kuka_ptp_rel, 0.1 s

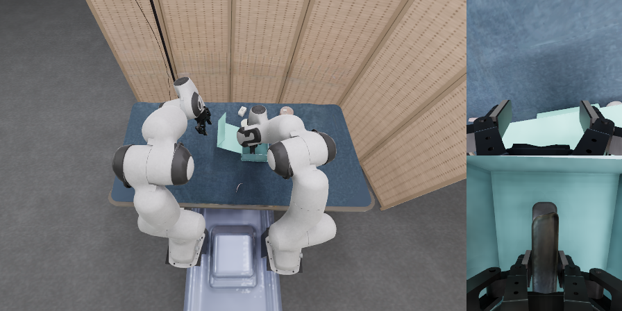R joints 15 25 3 -123 -2 147 -27, 534 -77 63, -3 -1 -100, 2 -100 1, 25. L joints -4 4 3 -125 -19 125 -114, 527 184 230, -5 -25 -97, 98 -20 0, 65. Camera -144 12 1230, 46 2 -89, 6 -100 1

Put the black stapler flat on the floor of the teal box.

R: PTP_REL {A1 0.07, A2 0.20, A3 -0.06, A4 0.00, A5 -0.13, A6 0.26, A7 0.08}
R: GRIP(3.9)
